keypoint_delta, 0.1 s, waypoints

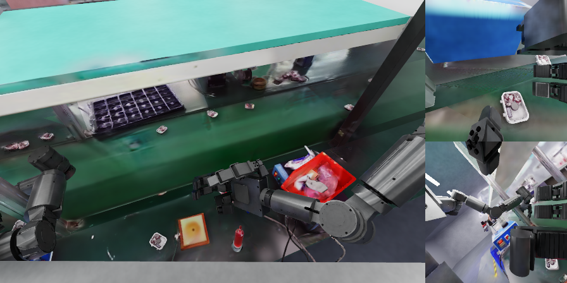R -18 461 252, -90 -36 -24, 40 -90 -17, 73, tips -59 -51 145, -79 -134 144, -56 -154 142, -6 -90 64. L -691 706 249, 22 90 -38, -81 -5 -58, 70, tips -58 72 136, -71 149 129, -49 175 130, -11 105 32. Base. Camera 755, 0 75 66, 100 0 0

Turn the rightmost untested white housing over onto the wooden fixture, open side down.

R500499500498505499501497497t500499499i500501500m500501500r500500500 L495504501494499496502501500t500501499i501499500m501499500 B500500500
